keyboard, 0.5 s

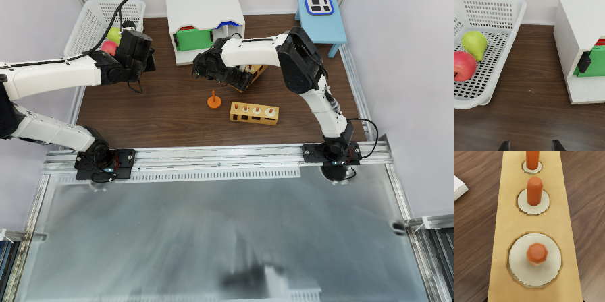R 62 683 596, 45 73 51, 77 -3 -64, 52. L -296 575 600, -15 51 85, 99 2 16, 30. Camera 746, 0 92 39, 100 0 0

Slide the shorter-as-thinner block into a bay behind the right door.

R> x41
